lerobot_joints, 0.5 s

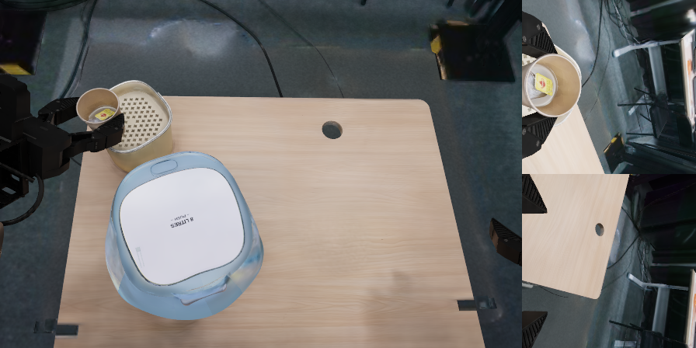R joints 27 -22 -50 -133 -9 53 61, 375 -461 212, 76 28 -59, 35 -94 1, 108. L joints -9 24 4 -125 9 69 -31, 549 216 210, 74 -38 -55, -45 -89 1, 65. Camera 145 1 855, 41 -7 -91, -3 -100 7
{"right_j1.pos": 26.7, "right_j2.pos": -21.6, "right_j3.pos": -50.0, "right_j4.pos": -133.3, "right_j5.pos": -9.0, "right_j6.pos": 52.8, "right_j7.pos": 60.8, "right_grip.pos": 100, "left_j1.pos": -9.4, "left_j2.pos": 23.5, "left_j3.pos": 4.2, "left_j4.pos": -125.5, "left_j5.pos": 8.6, "left_j6.pos": 69.2, "left_j7.pos": -31.4, "left_grip.pos": 61}

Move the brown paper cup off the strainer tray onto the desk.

{"right_j1.pos": 26.7, "right_j2.pos": -21.6, "right_j3.pos": -50.0, "right_j4.pos": -133.3, "right_j5.pos": -9.0, "right_j6.pos": 52.8, "right_j7.pos": 60.8, "right_grip.pos": 100, "left_j1.pos": 2.9, "left_j2.pos": 30.7, "left_j3.pos": 13.6, "left_j4.pos": -129.8, "left_j5.pos": 12.3, "left_j6.pos": 61.3, "left_j7.pos": -42.2, "left_grip.pos": 57}
